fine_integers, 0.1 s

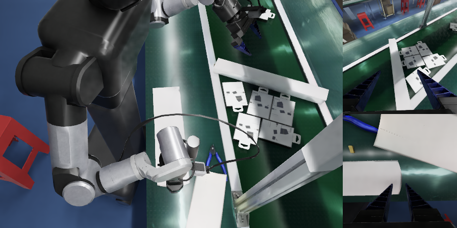R 261 -246 35, 6 2 -100, 35 -94 0, 38. L 437 330 221, 79 -18 -59, -26 -96 -5, 103. Camera 329 -488 951, -15 49 -86, 96 28 0
26120,-24562,3549,-30807,-5566,-915,3813,43711,32995,22114,27037,-3906,13891,10340

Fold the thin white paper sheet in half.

26049,-24534,2564,-30864,-5720,-266,3686,43711,32994,22114,27037,-3906,13891,10340
